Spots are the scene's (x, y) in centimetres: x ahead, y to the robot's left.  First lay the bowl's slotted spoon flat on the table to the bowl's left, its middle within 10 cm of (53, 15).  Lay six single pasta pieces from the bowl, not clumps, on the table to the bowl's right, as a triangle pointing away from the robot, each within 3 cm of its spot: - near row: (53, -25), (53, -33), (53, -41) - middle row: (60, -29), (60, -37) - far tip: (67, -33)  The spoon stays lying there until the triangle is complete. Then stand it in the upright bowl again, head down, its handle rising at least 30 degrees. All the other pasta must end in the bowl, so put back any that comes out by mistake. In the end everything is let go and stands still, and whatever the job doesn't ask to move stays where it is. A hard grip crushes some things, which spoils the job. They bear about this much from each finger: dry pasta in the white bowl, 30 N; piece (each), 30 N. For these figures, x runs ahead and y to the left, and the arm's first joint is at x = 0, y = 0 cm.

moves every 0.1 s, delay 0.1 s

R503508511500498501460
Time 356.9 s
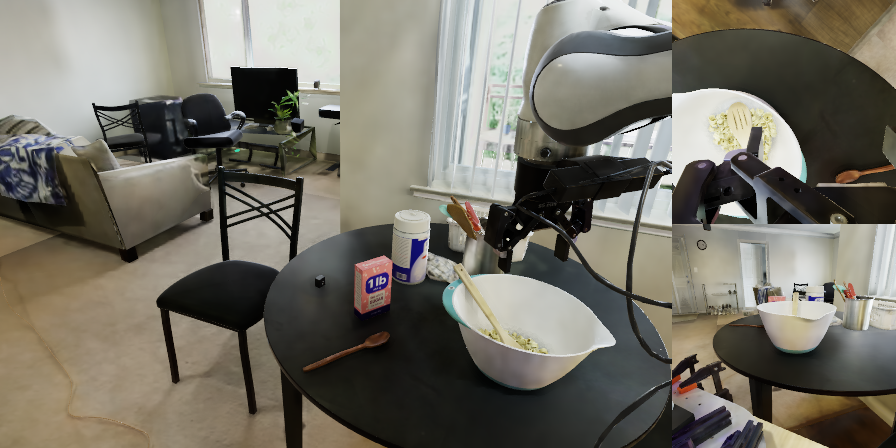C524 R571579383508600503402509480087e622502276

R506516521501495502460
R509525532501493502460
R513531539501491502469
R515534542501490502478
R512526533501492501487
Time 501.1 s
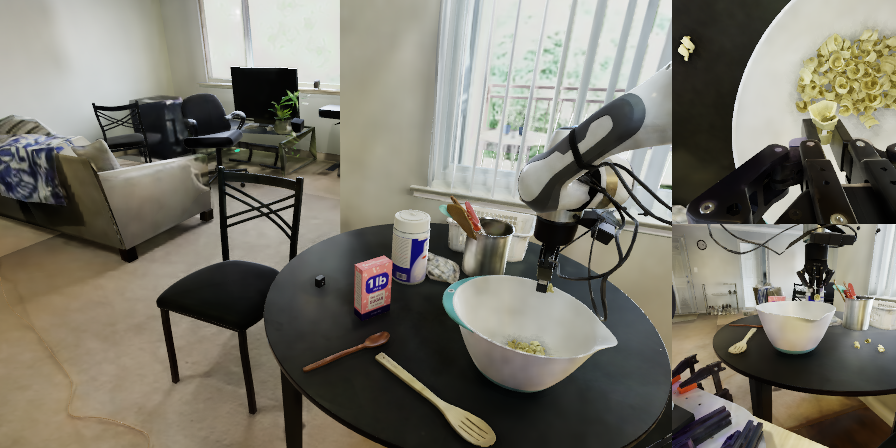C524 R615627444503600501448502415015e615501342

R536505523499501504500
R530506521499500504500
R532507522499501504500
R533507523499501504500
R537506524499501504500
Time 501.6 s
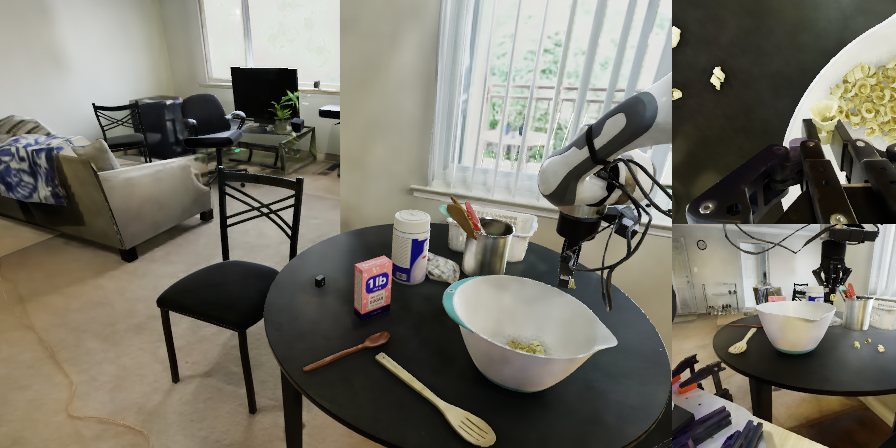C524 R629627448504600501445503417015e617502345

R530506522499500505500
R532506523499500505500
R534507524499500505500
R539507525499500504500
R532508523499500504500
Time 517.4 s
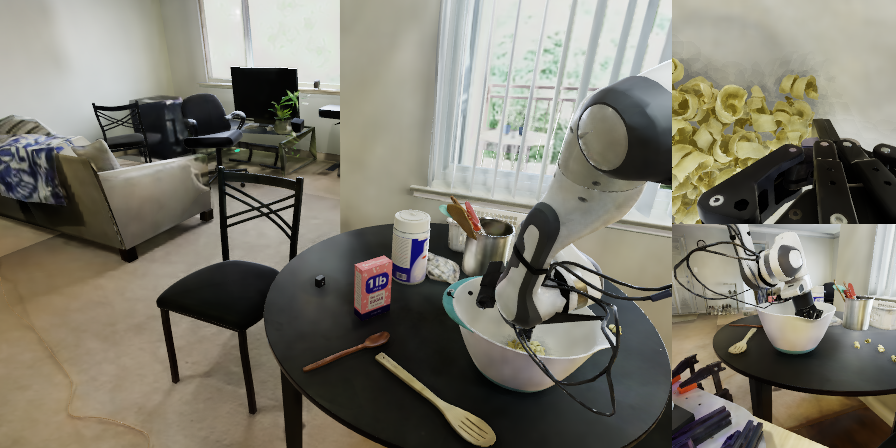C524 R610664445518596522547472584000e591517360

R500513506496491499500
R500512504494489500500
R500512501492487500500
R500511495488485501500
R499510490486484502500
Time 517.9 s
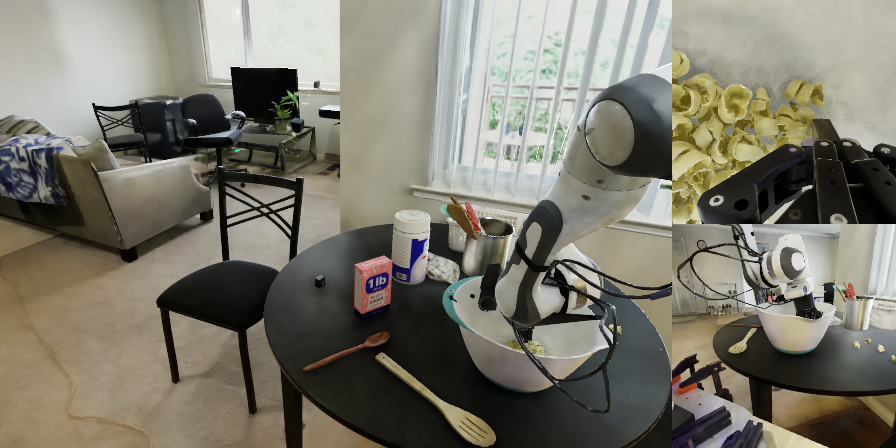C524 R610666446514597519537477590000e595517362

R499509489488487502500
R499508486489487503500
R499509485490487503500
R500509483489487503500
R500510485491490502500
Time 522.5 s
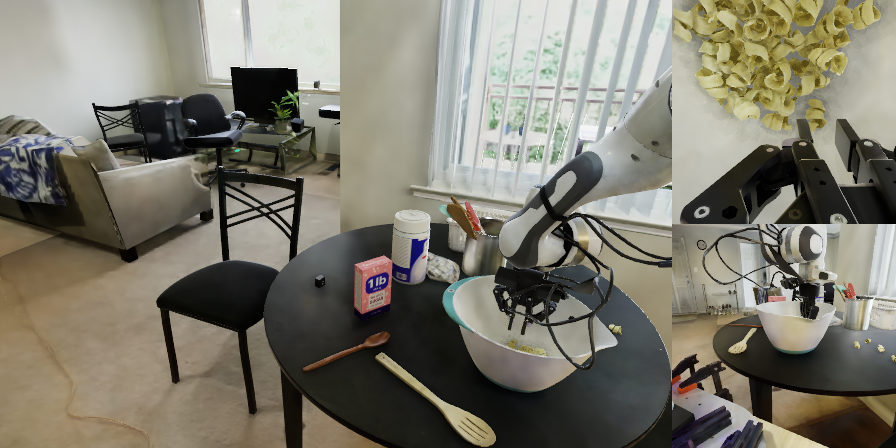C524 R604657445498600498416500555024e615512361

R506497513503499498500
R506497513503499498500
R506498512503500498500
R504499509
R502501506
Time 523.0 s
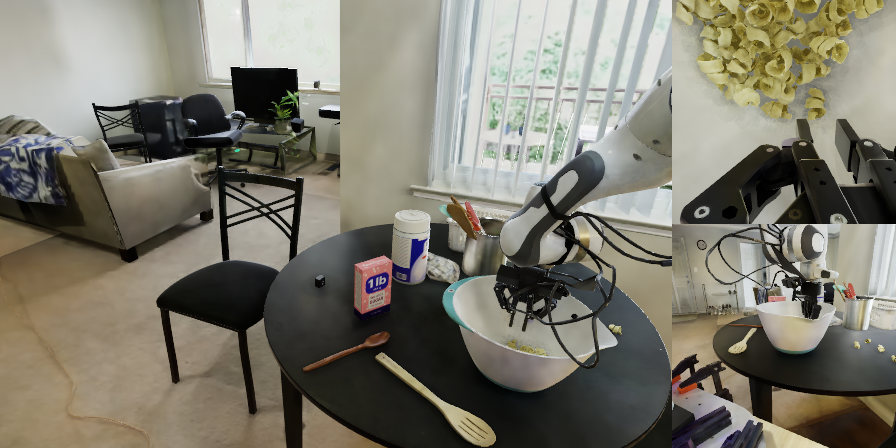C524 R606656447500600499415500553024e615513361

R500502503
R499502502
hold
hold
hold
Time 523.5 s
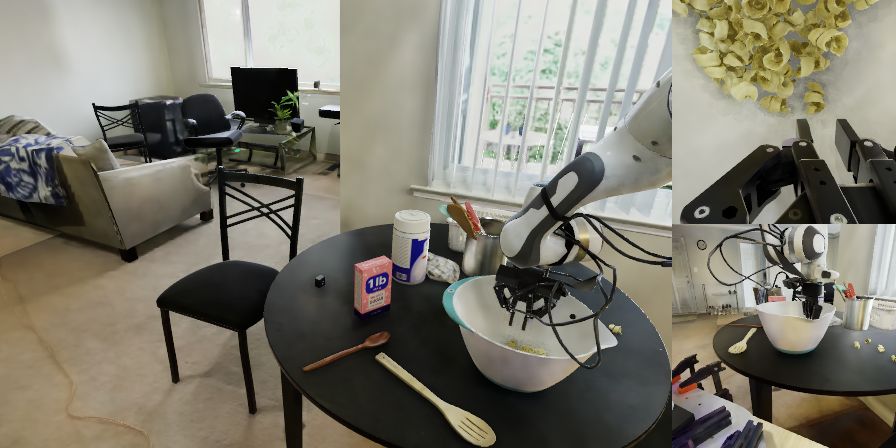C524 R606657448500600500416500554024e616513361

hold
hold
hold
R499505498504499498500
R499510498508499497500
R497519494514500494500
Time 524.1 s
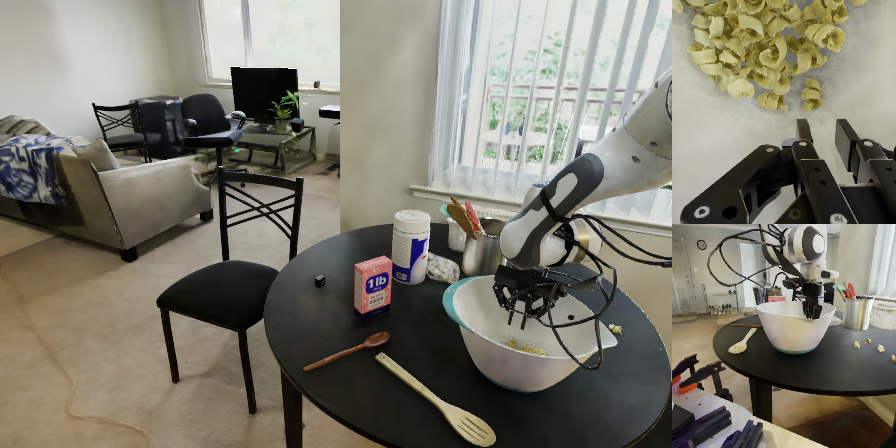C524 R605657450501600504416499554024e614514362

R495525490518500493500
R495520487514500495500
R495517487511500497500
R498512491510500497500
R503510495507501497500
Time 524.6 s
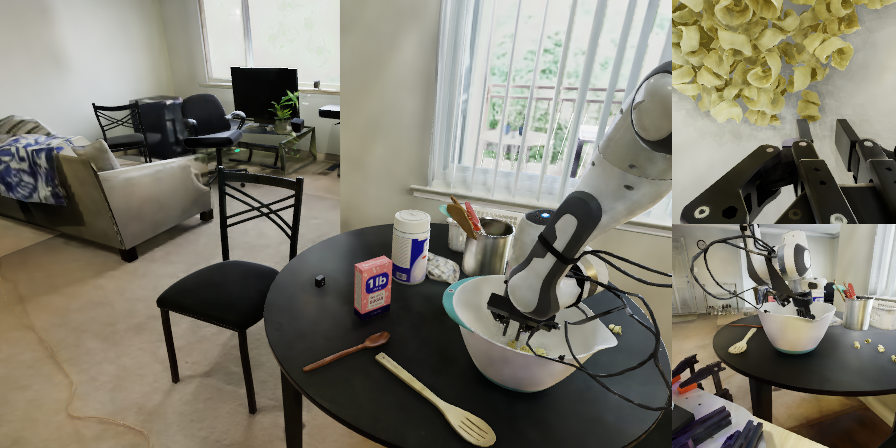C524 R603665448508597523415495553024e606516364

R503511496503501498500
R502510497
R504508499
R505506501
R505505502
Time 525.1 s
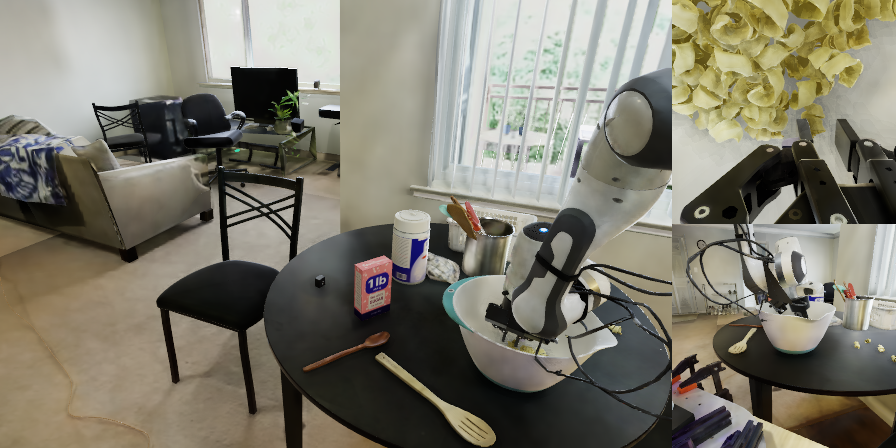C524 R603668447510596525416495553024e601518365

R504504502
R503504502
R502504501
R501505499
R501507498
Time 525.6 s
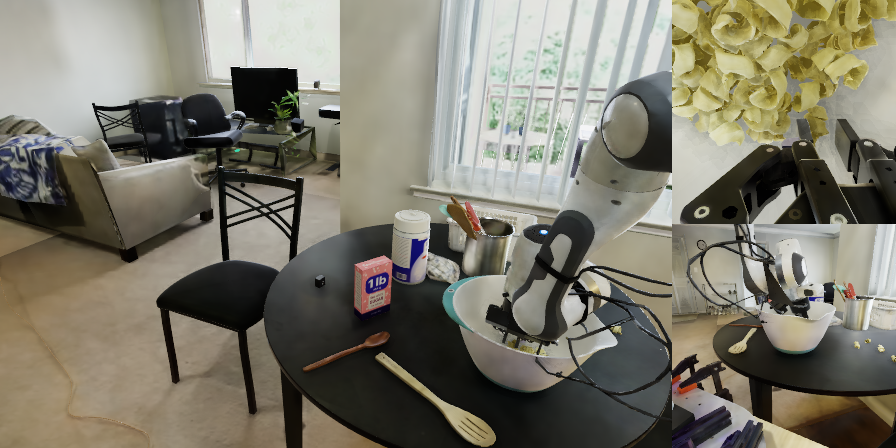C524 R603669447510596525416494553024e601519366

R500509497
R501508498
R501506498
R502504499
R503502500
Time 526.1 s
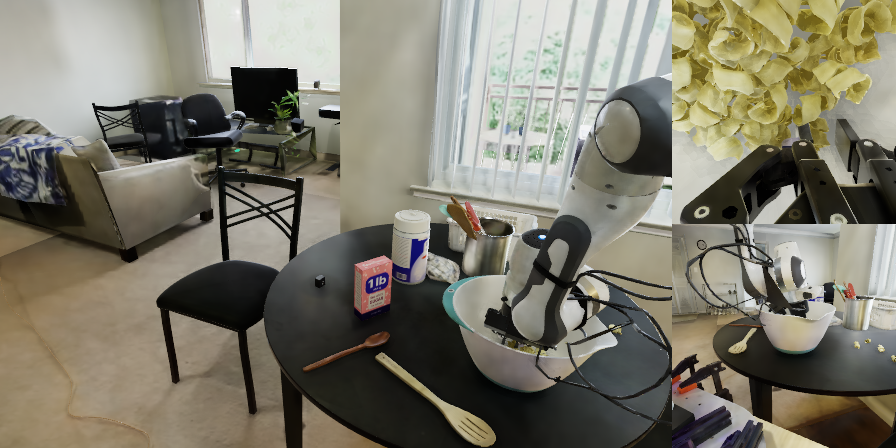C524 R603671447510596525415494553024e600520367

R503501500
R503501500
R503501500
R502501500
hold
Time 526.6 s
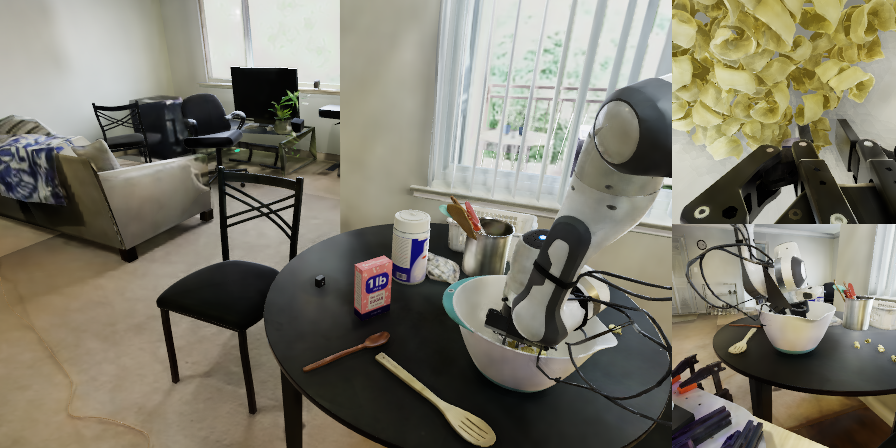C524 R603671447510596526416495553024e600520367

hold
hold
hold
hold
R500500500500500500492
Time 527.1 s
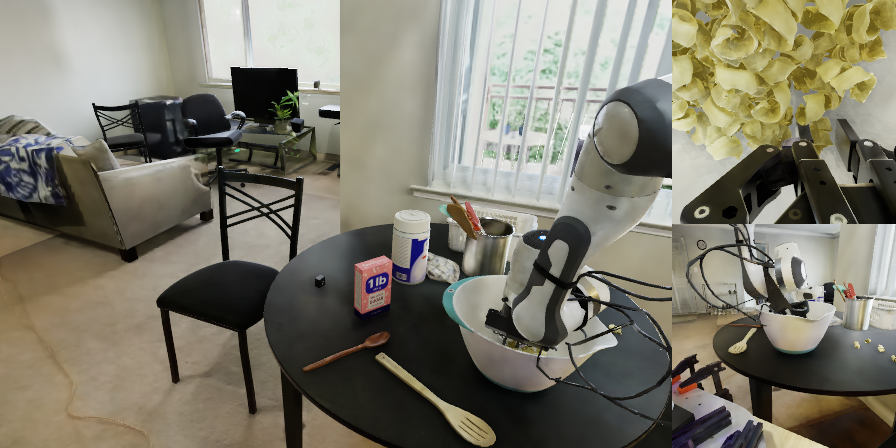C524 R603671447510596526416495553024e600520367

R500500500500500500492
R500500500500500500494
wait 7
R500495501
R501491502
R501486501
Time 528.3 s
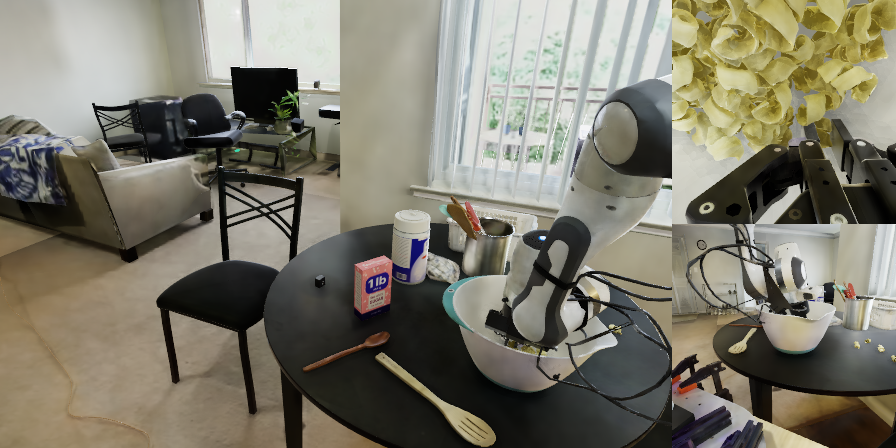C524 R603671447510596526416495553016e600520367

R501481499
R502482497
R502485495
R503489492
R504492491
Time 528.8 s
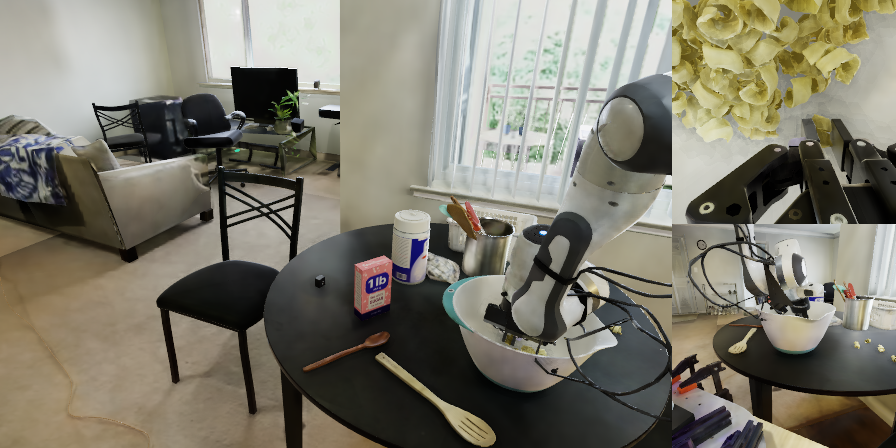C524 R603668449509596528416493553016e600519366

R504493490
R504493490
R503493491
R502494493
R501496496
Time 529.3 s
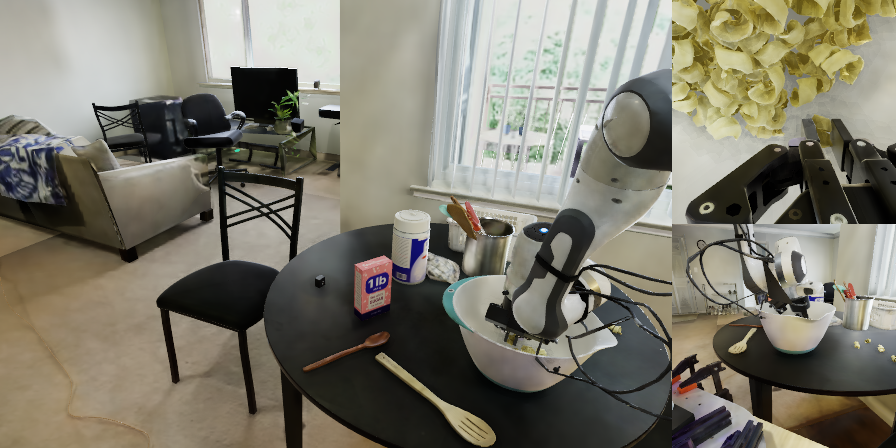C524 R604667447510596526416495554016e601517364

R501499498
hold
R500502501
R500503502
R499502502
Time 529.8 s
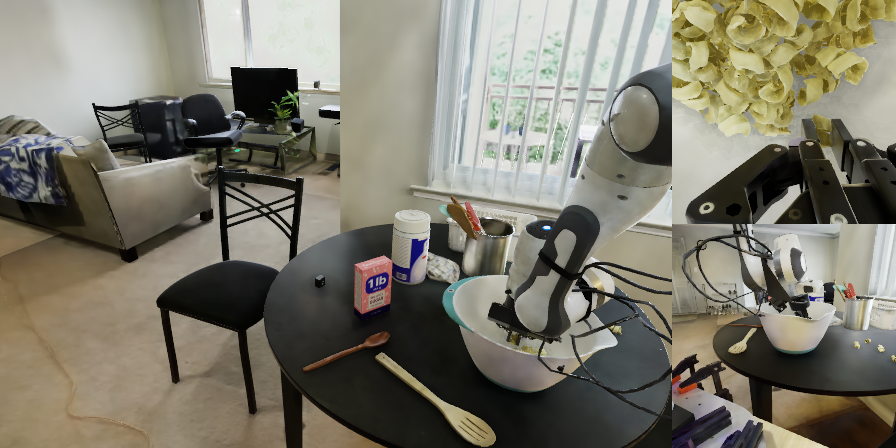C524 R604666446510596525416495553016e601516363

R498502502
R498502502
R499502502
R500502503
R500502503
R500502503
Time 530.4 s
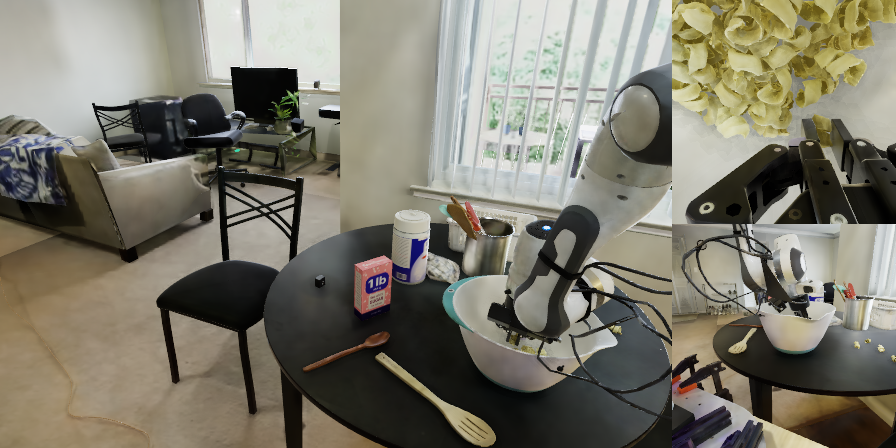C524 R604666446510596525416495554016e602515362

R500502503
R500502503
R498488499
R497474496
R496451491499499501500
R494431484497499502500
R497416479495499503500
R501432477496499503500
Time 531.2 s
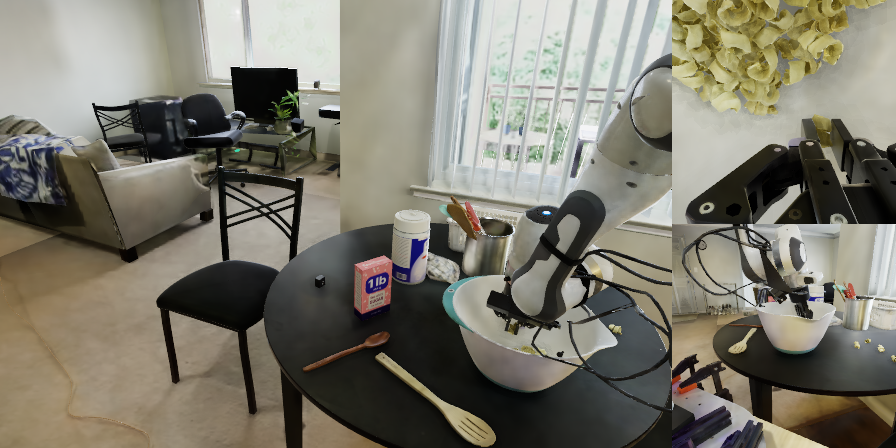C524 R602654447509597524415494553016e605510356

R505431475495499503500
R523442480494498504500
R538447488492498504500
R549461497493498504500
R551474504495499503500
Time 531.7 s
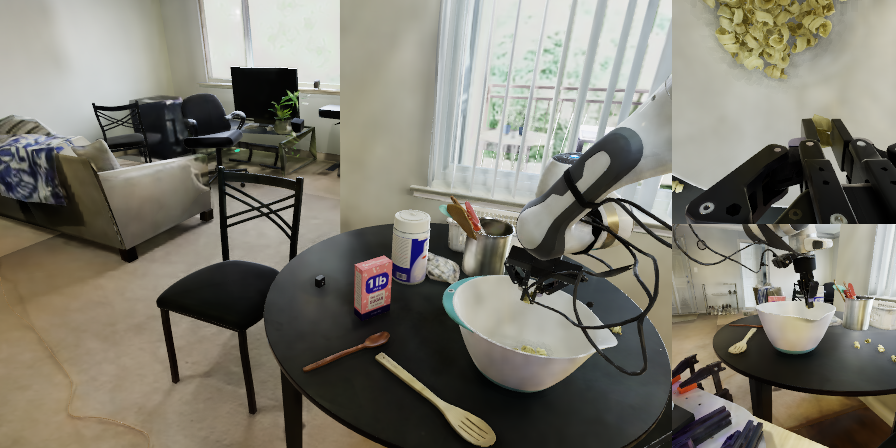C524 R611632445503598517415494552016e612501341

R548486508496499502500
R533494507496499501500
R533498509496499501500
R535501513496499502500
R542502516496500502500
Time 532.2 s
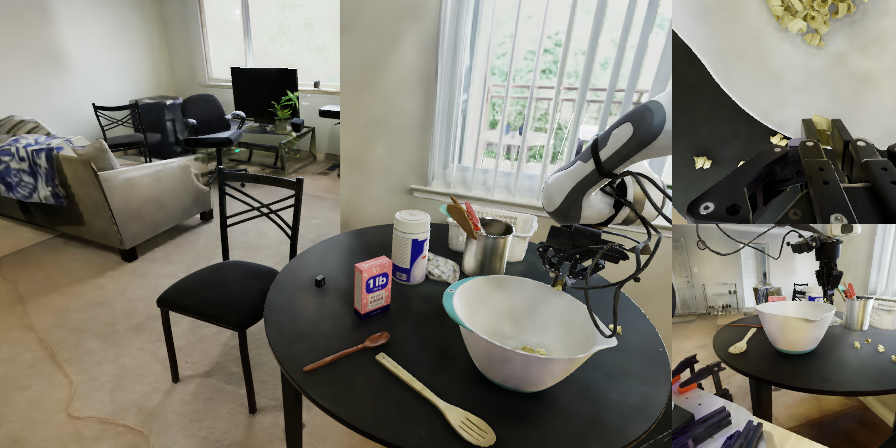C524 R625628447500599514414493551016e616500340

R536503514496500501500
R538503515496500501500
R539503516496500501500
R543502518496500502500
R536502515496500501500
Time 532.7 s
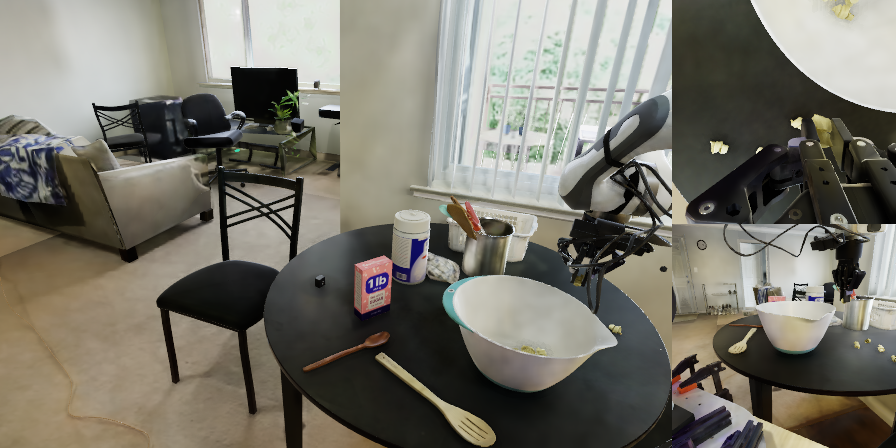C524 R639628452498599510414493550016e619503346

R538507515496500501500
R538512515495500502500
R542516517495500502500
R535514514496500501500
R530524513495500501500
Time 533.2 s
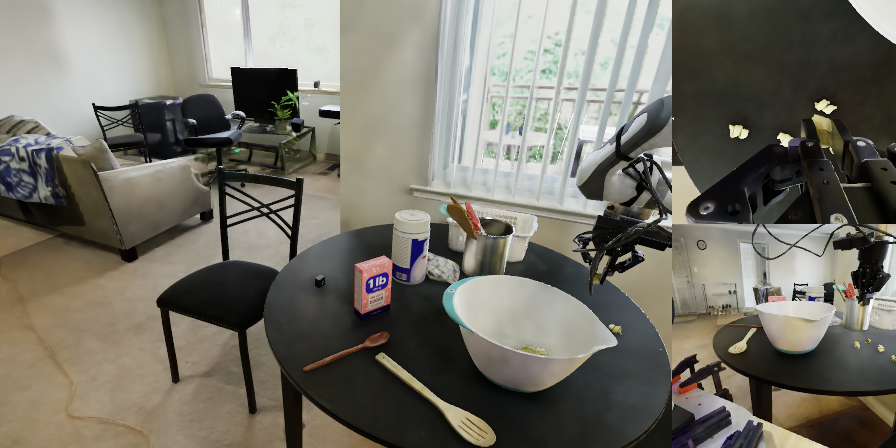C524 R653631456495600506414492550016e623508354

R524532511495500502500
R523540510494499503500
R518533509495500502500
R512536507496500501500
R505539505496500501500
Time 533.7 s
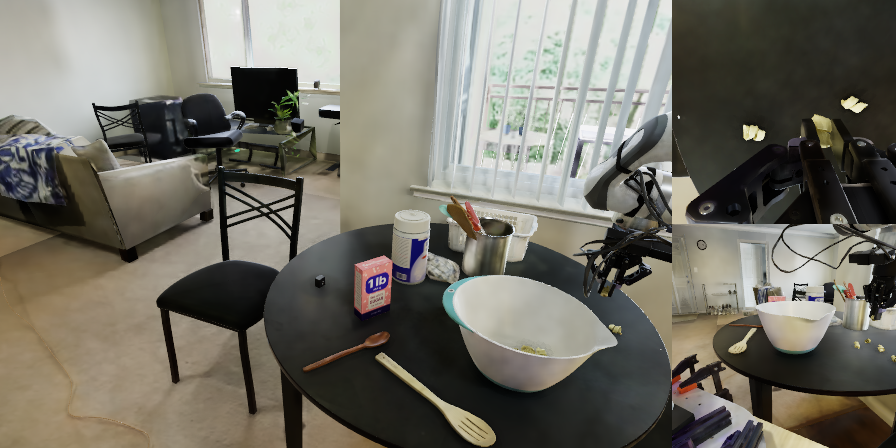C524 R660643459492600501413492549016e627516363

R500544503496500502500
R501535503
R502537504
R504535505499500500500
R503534504
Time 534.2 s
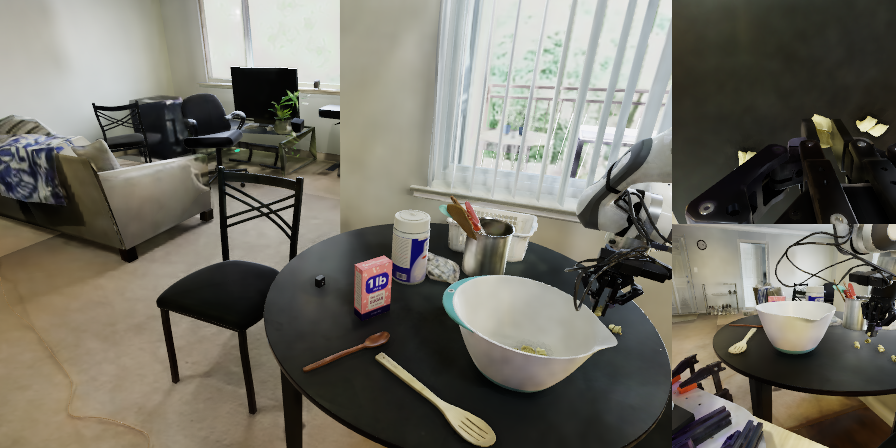C524 R658657458489599496413492549016e629523370

R503531504499500500500
R504527505
R504522505
R505517505
R504514505
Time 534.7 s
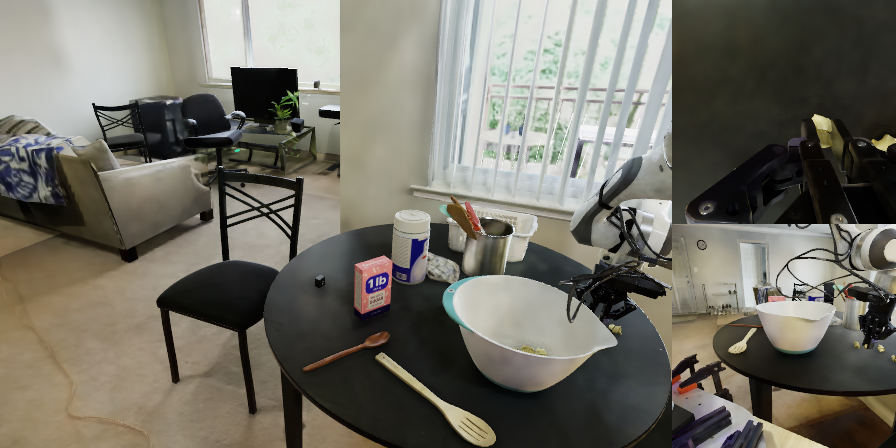C524 R657667458487599494413492548016e631529374

R504512504
R504511504
R504511503
R504511503
R505508503
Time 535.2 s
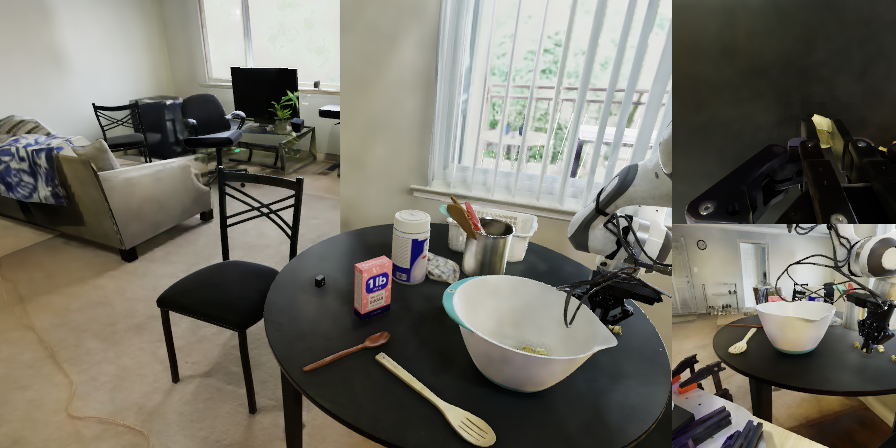C524 R657670458487599494413491548016e631531375

R505506503
R505503504
R505502504
R505501504
R505502503
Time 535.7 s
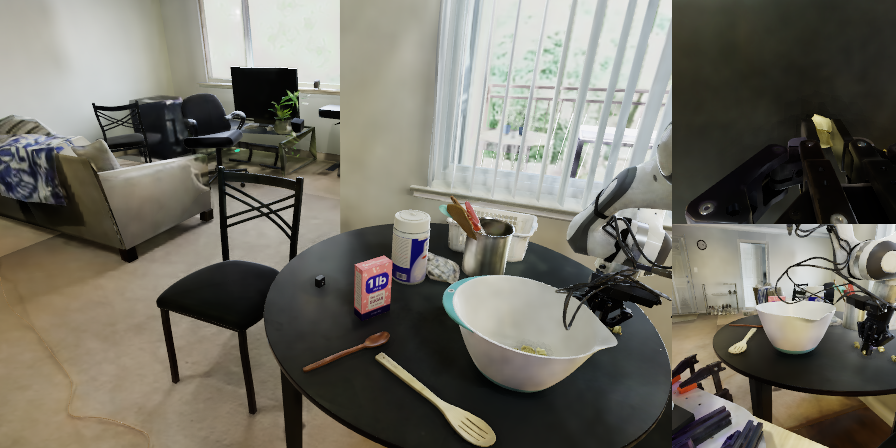C524 R657671458487599495413491548016e631532376

R504502502
R503502501
R502501500
hold
hold
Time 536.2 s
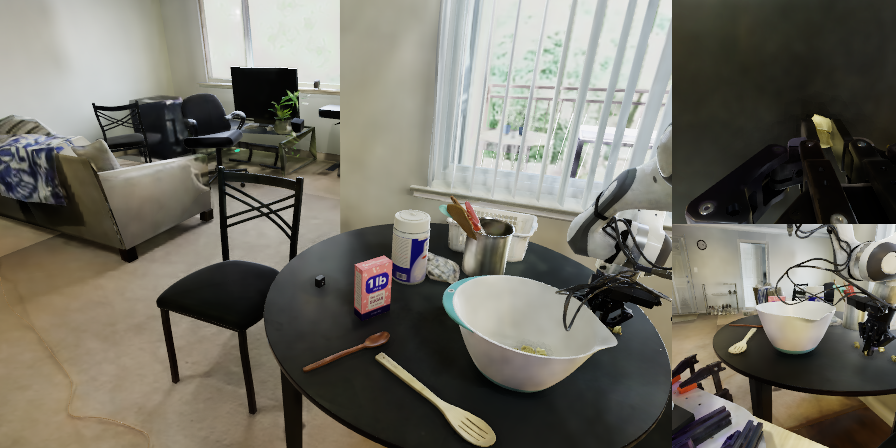C524 R658672459488599496413492549016e632532376

hold
R501499499499501499509
R501499499499501499509
R501499499499501499507
hold
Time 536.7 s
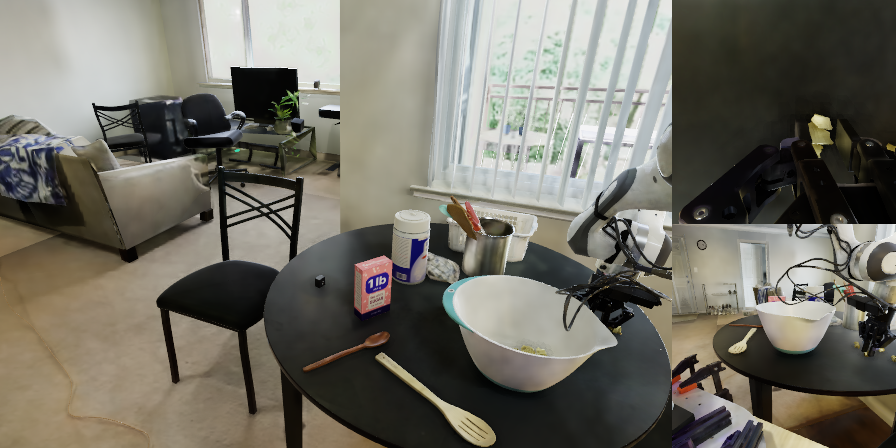C524 R658672459488599496413492549025e632532376

hold
hold
hold
hold
hold
